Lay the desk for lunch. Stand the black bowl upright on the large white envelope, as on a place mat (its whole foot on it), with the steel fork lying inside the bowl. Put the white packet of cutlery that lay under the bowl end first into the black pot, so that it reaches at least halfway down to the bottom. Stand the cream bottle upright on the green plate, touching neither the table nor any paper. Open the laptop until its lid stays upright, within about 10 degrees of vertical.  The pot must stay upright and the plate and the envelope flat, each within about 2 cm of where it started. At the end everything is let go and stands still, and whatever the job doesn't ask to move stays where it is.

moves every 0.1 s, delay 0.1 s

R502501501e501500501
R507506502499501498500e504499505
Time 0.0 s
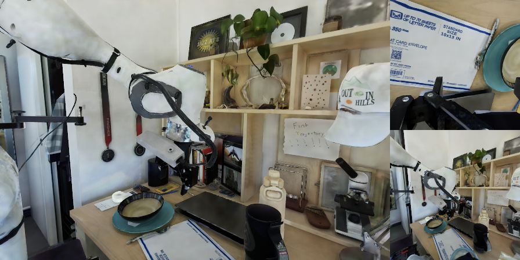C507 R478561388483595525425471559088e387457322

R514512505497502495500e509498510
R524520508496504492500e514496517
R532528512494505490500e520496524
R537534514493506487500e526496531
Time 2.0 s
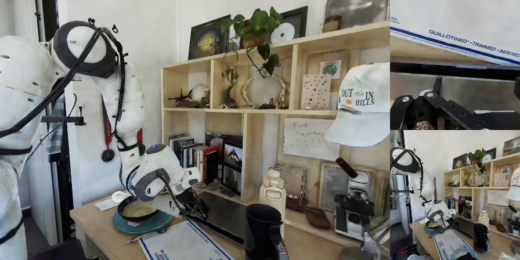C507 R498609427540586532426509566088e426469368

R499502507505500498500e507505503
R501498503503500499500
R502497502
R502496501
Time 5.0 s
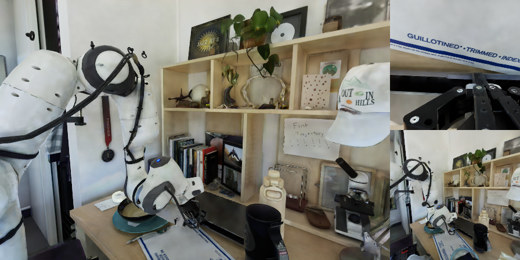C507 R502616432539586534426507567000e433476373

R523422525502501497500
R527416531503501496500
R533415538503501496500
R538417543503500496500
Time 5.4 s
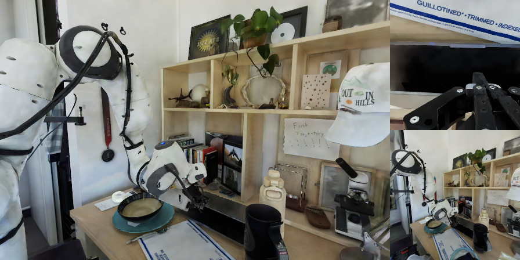C507 R506600436539586533427507568000e425469368

R542424548503500497500
R542433549502500498500
R543443551
R543451552
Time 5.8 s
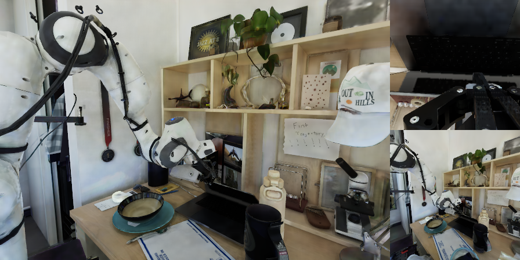C507 R516581448541585534427508568000e421466366

R545459555
R547465557
R548473559
R549479559
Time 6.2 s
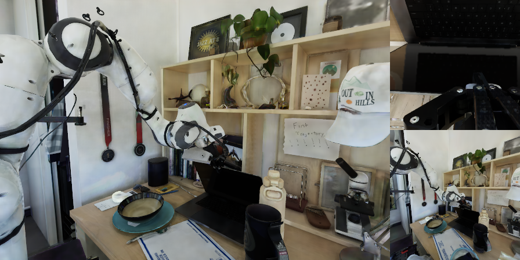C507 R527570461541585534427507568000e423469370

R545486555
R541491551
R533496541
R525499534
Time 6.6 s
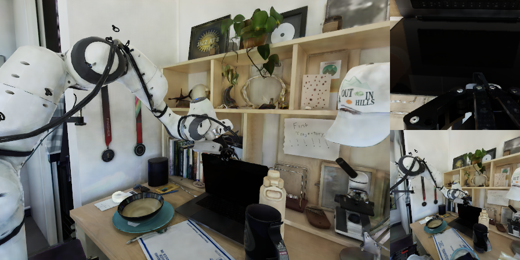C507 R537565473541584534427508568000e428475376

R517501525
R510501518
R506502513
R503502510
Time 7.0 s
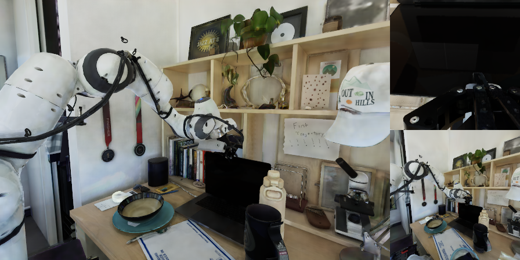C507 R541565477542584535427508568000e431479379

R502502508
R501502508
R501502507
R500502506
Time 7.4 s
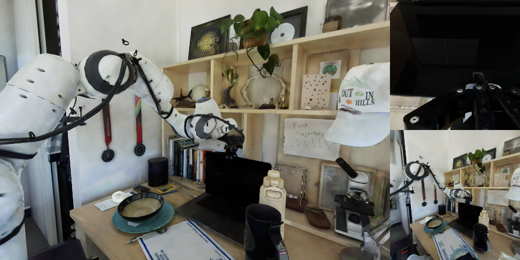C507 R542565478541584535428508568000e432480380

R499502505
R498501503
R498501501
R498500499
